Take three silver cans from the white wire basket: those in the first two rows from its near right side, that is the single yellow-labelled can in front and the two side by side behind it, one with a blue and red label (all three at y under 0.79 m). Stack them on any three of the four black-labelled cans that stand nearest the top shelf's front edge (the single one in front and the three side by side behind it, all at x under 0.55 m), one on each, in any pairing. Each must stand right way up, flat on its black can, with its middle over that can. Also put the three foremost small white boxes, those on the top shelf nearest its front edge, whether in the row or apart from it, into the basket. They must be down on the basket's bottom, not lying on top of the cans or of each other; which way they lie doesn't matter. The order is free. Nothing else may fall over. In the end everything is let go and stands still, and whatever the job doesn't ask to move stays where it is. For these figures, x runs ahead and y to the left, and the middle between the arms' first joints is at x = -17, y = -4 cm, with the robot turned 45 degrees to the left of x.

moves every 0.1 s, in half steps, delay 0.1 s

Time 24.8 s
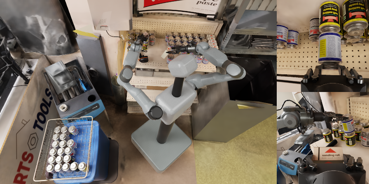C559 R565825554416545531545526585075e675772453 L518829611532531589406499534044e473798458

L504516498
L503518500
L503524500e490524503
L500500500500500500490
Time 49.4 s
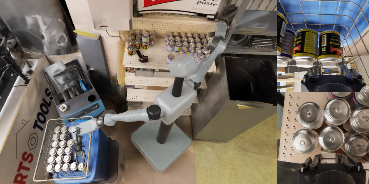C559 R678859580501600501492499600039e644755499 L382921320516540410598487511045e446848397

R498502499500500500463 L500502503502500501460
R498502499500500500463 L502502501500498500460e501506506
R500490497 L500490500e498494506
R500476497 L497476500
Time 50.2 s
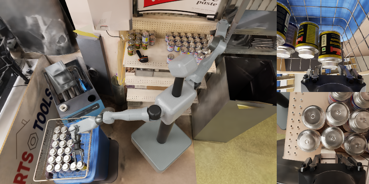C559 R678850578501600503493497600039e643753494 L380912322514541410599487509045e445834398

R504414488521508496490 L490426503503518500490
R504406485526510495490 L488412506504522498490e513364502
R504412485525510496490 L487408510507526498490e525364504
R505426486521508498490 L486402509506528499490
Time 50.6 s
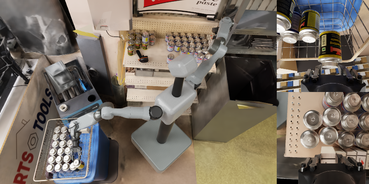C559 R678836577503599516498484599039e640749483 L377898323502544410599486495045e446814397

R503454490514506498490 L496428502504518498490
R502472494508504499490 L500458500501510498490
R501484496 L498472499500508500490
R501488498 L494474501500508500490
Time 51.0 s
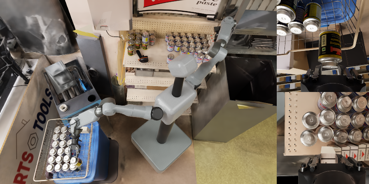C559 R678828575505597523501477597039e637747475 L375885324491547412597486482045e451797396

R503488500503502500490 L494476501
R503488500 L496482499
R503490500 L496480499499504502490
R503494500 L496478499499506502490
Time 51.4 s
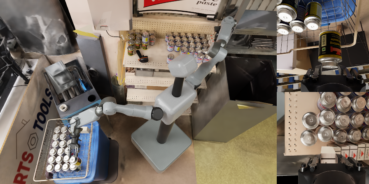C559 R678827575505597524501476597039e637747474 L375883325489547413597485480045e452794396

R503494500e511502488 L496478499499506502490
R503494500e511502488 L497482498
L497486498
L497490498
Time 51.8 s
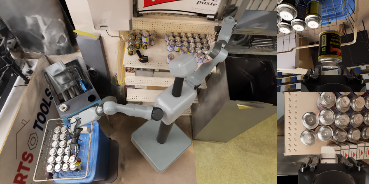C559 R679827575505597524502475597039e638747473 L374881325487548413596486477045e453791395

L497492498
L497490498
L497492498
L498496499
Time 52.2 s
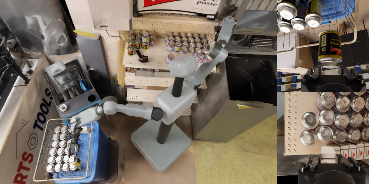C559 R679826575505597525502475597039e638747473 L374880325486547413596486477045e453791395

hold
hold
R484498498502496504490 L502494514500506500490
R468494496505492506490 L504490531502510501490
R446490492508488513490 L509486552502516501490
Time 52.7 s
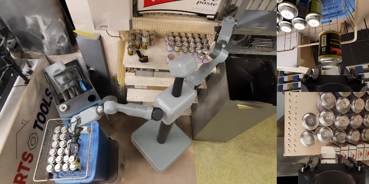C559 R677826575504597525500475597039e639747472 L374879327484547413596487475045e455789396

R431484489510484517490 L513482562502522501490
R431484489508484516490 L517484565503522500490
R431484489509484514490e533516452 L519484564503522500490
R427484488510484517490e543520450 L519484564503522500490
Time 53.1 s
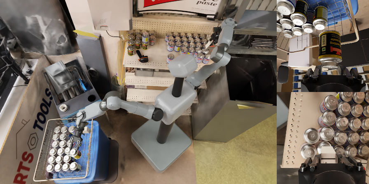C559 R664824573491595530494469595039e641748464 L375875339470548417591489460045e461778399

R427484488510484517490 L518484563503522500490
R428486489508484516490 L517484565502522501490
R427486488507484518490e537522468 L517482568502524501490e539458524
R431488486507486518490e544526468 L516484569503524500490e541462526
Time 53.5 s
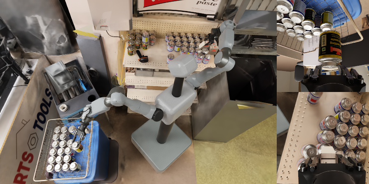C559 R650821571476591534487462592039e647752457 L378870352456548424583490445045e469769401

R428492486504488518490 L518482563502522501490
R425494484501490518490 L518484566503522502490
R428496483501490516490e532522484 L517484568504522501490
R430498480500494517490e536524485 L517484568503520500490
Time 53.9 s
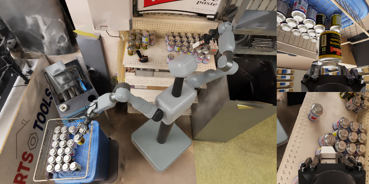C559 R636819568463587534485458590039e653755452 L381866366443548433573492432045e477762405

R426498479498494519490 L519484569502520501490e540474523
R429500482497494518490 L516484569502522501490e539474524
R430504480495496516490e527518498 L521484566502520501490
R427506478492498517490e533522500 L523484567502520501490
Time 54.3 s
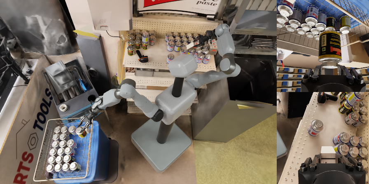C559 R622819564452582531488458590039e658759450 L384862379434548443562493422045e485757408

R427506478492496517490 L521484568502520501490
R430508477490498517490 L523486567502518501490
R429510475490500517490 L523486570502518501490
R431510476489500514490e529520504 L521484568503520500490
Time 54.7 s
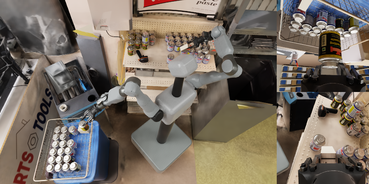C559 R608820560442577526492463593039e662761450 L388859392426548453551494414045e492753408

R432512474486502515490e534522508 L524484568503520500490e528486479
R428510473487502518490 L527484568502518501490e524488475
R432514471487502518490 L527488568502516501490
R433516473485502516490 L527488568502516501490
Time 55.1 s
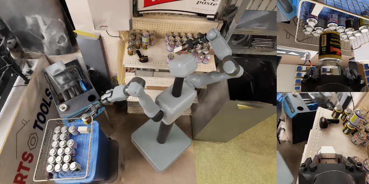C559 R594822556434572521499471596039e666764451 L393855406420548463539495408045e498750406

R432516471484502515490e521514516 L526484569502518501490
R433516473485502514490e522514517 L525486566502518501490e513494470
R430512470485502516490 L528486566502516501490e505496464
R430514470484504518490 L531490568503516500490
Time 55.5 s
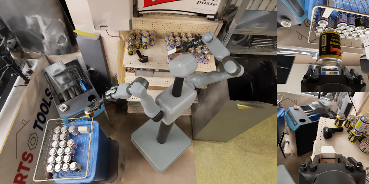C559 R581824551427567516504481598039e669766454 L398852419416547473528496404045e502748404

R433516473485502516490 L529486569503516500490
R446516475487500510490 L528486566503516500490
R456514479488502509490 L530486567502516501490e496502475
R460514483490502507490 L531488566500514500490e487504470
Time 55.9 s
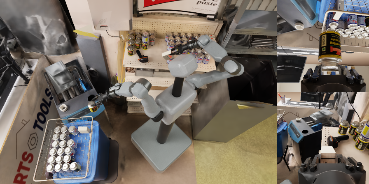C559 R568826546420559512509491599039e670766457 L404849433413547484516496401045e504747401

R477512488495500504490 L531490568503514500490
R492508494e506504509 L532488571503516500490
R497504498 L533486567502516501490
L534486565500514500490e486504485
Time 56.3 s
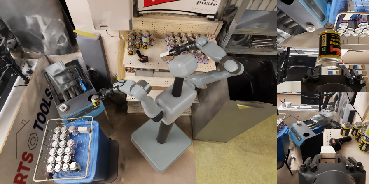C559 R565827545419558511509494599039e670766458 L409847445412547492507497400045e504747399

L534488565501514498490e479508482
L531490568504514498490
L533486567502514501490
L534488568500514500490
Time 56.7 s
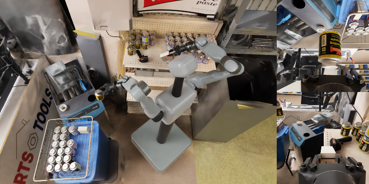C559 R565827545419558511509494599039e671766458 L416844459411546502496497400045e502748398

L534490565500514500490e475508496
L532488564502514501490e468512493
L534490568504516498490
L533488567503514500490
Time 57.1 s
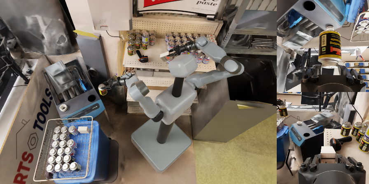C559 R565827545419558511509494599039e671766458 L422842470412546510488497401045e500749399

L533486567502514501490
L537488568500516500490e478510506
L535488564501516498490e470512500
L534490565502516497490
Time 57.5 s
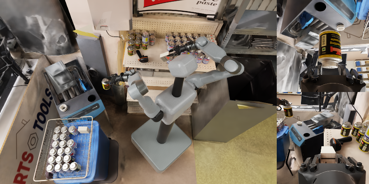C559 R565827545419558511509494599039e671766458 L429839483413545519477497403045e498749401

L536486569503518500490
L534484568502518501490
L534486565502518501490e473512510
L535486566503518500490e466516509
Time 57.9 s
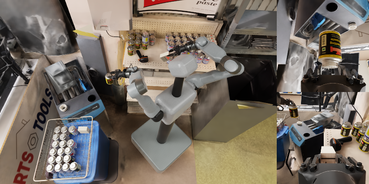C559 R565827545419558511509494599039e671766458 L436836497416545531464497407045e496750404

L535490564502516497490
L535486566503518500490
L537484568502520501490
L535486564502520501490e474514511
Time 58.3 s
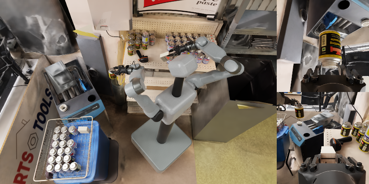C559 R565827545419558511509494599039e671766458 L443835510421545542453498412045e492752406

L535484564503520500490e467518510
L537488565502520497490
L537484565503520500490
L535484564503520500490
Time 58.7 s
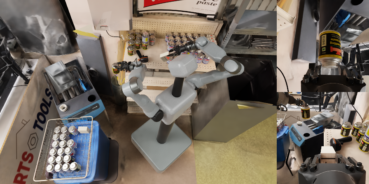C559 R565827545419558511509494599039e671766458 L450832522428544553440498420045e489754409

L535484566503522500490e475516514
L535484564503520500490e472518514
L536486562503520500490
L538484566504524501490
